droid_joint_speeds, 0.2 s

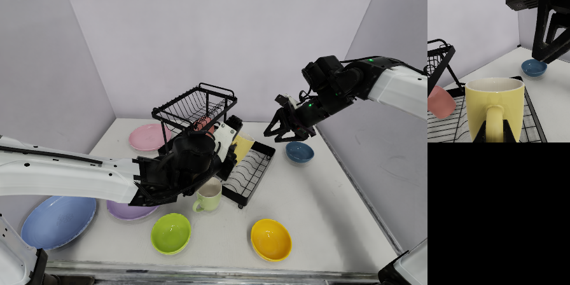R joints 24 95 96 -63 -30 23, 322 -163 263, 16 61 -78, -21 79 58, 50. L joints -67 101 67 20 -33 3, 286 -41 253, 81 -54 -21, -58 -79 -20, 13. Camera -90 4 591, 76 0 -66, 2 -100 1

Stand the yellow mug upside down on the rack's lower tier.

[0.05, -0.30, -0.53, 0.57, -0.05, -0.43, 0.43, 0.05, -0.17, 0.16, -0.71, 0.15, -0.82, 1.00]
